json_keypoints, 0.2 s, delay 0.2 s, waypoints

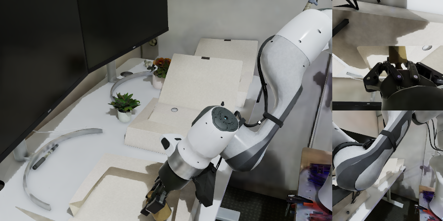R 533 436 45, 52 8 -85, -17 99 -1, 52. Camera 242 1088 745, 30 -81 -50, -94 -35 1
{"arm": {"points": [471.1, 426.5, 147.6, 539.2, 400.6, 45.7, 527.2, 471.4, 45.0]}}

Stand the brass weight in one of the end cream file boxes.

{"arm": {"points": [482.8, 421.5, 143.8, 570.4, 407.7, 58.6, 562.4, 460.7, 58.7]}}
